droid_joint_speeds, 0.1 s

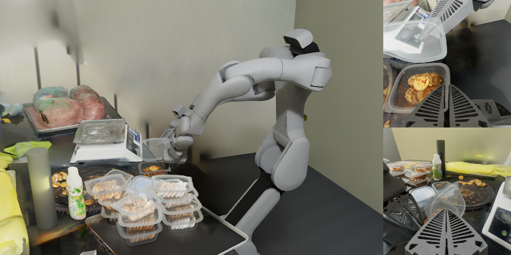R joints -122 -40 25 -120 33 -22 32, 243 -289 126, 77 48 -43, 53 -85 0, 0. L joints -15 2 148 -82 -87 -12 -13, 222 -200 48, 4 -67 -74, -99 10 -14, 9. Base. Camera 581 1455 859, -25 -90 -34, -96 27 0

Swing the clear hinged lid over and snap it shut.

[0.07, -0.01, -0.13, -0.13, 0.00, -0.14, -0.15, 1.00, 0.00, 0.00, 0.00, 0.00, 0.00, 0.00, 0.00, 0.96, 0.000, 0.000, 0.00]
